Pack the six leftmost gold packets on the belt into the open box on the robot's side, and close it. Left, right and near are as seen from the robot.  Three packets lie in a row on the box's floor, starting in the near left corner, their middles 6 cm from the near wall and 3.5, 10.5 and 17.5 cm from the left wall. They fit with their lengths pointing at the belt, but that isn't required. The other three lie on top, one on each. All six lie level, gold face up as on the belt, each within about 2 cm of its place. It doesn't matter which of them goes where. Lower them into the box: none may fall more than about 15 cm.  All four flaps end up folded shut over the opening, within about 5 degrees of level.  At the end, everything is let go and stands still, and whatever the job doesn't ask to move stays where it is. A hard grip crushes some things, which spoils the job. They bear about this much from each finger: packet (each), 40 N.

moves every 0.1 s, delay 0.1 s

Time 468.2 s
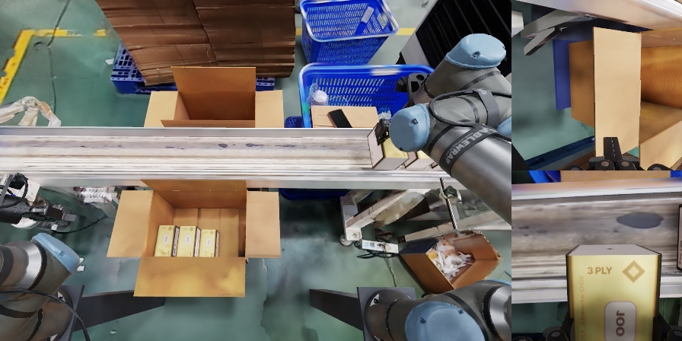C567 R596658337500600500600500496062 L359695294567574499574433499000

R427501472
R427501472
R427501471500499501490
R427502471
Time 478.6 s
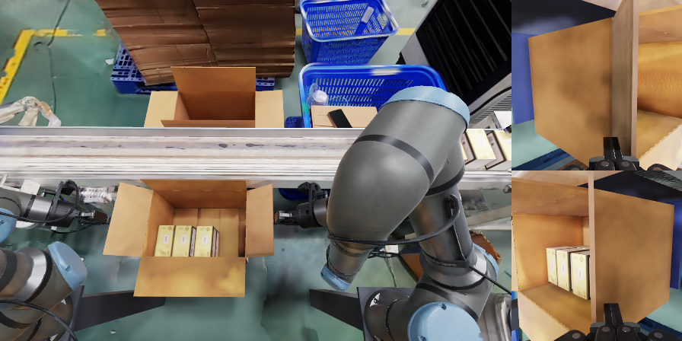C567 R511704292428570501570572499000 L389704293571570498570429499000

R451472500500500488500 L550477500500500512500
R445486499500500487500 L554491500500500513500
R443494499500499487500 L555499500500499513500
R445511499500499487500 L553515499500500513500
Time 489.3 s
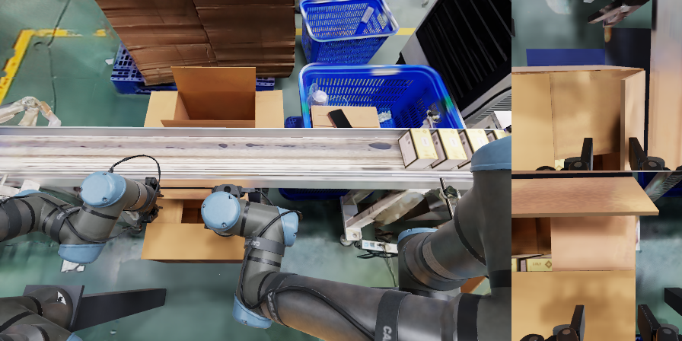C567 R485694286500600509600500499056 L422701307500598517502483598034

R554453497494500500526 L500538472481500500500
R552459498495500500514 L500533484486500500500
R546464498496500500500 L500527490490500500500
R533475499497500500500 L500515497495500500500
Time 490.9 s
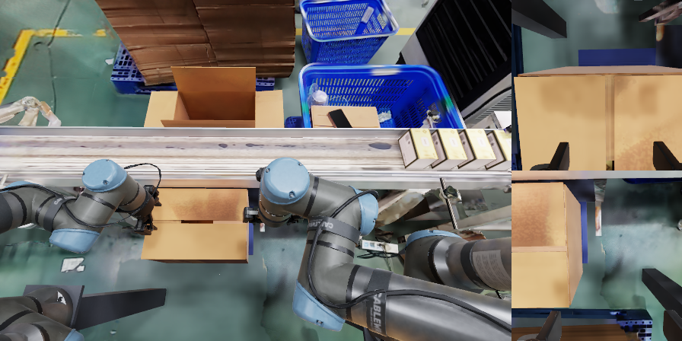C567 R511672284499600500600501498088 L420699296500600495502505600080

L470444490504499500500
L471453489503500500500
L477468491
L483476494
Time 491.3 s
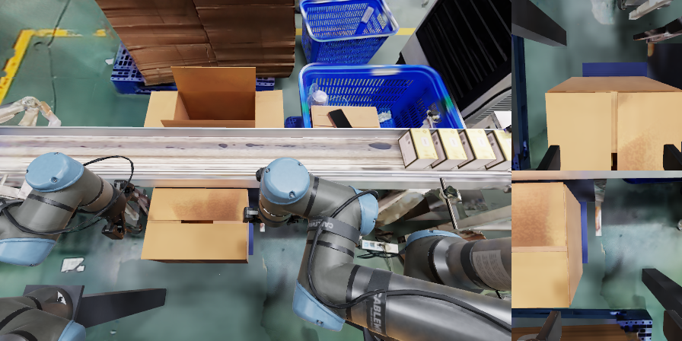C567 R511672284499600500600501498088 L410679292500600499501501600088

L492489497
L496494499
hold
hold
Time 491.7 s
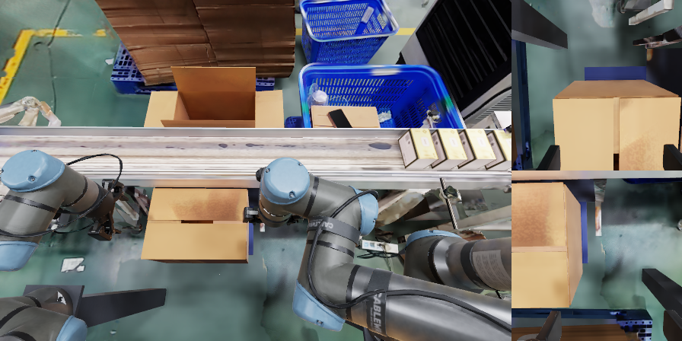C567 R511672284499600500600501498088 L407675291500600499502501600088

hold
hold
hold
hold
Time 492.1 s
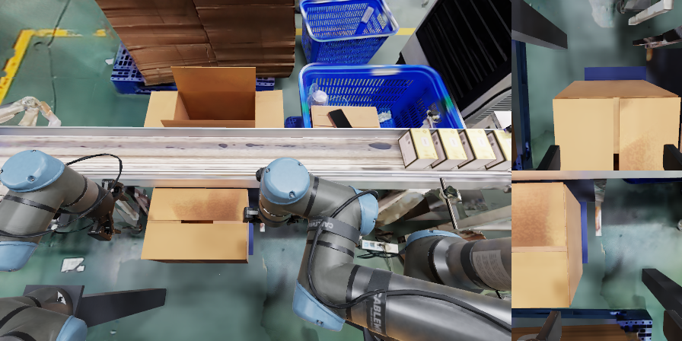C567 R511672284499600500600501498088 L407675291500600499502501600088

hold
hold
hold
hold
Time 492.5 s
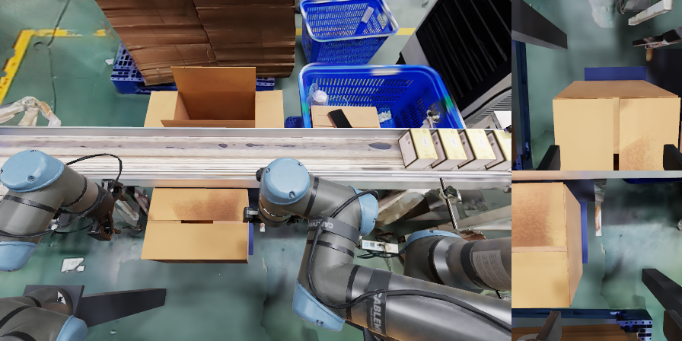C567 R511672284499600500600501498088 L407675291500600500502500600088

hold
hold
hold
hold
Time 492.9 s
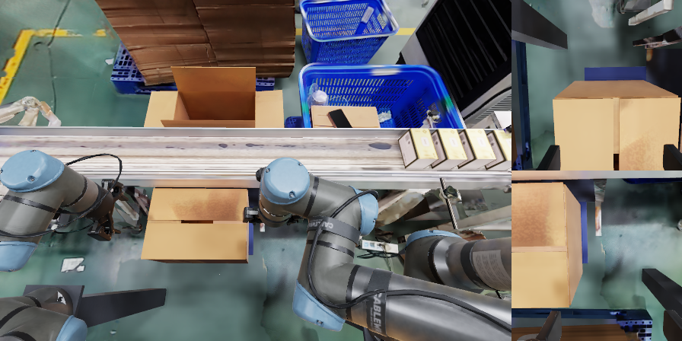C567 R511672284499600500600501498088 L407675291500600499502501600088

done
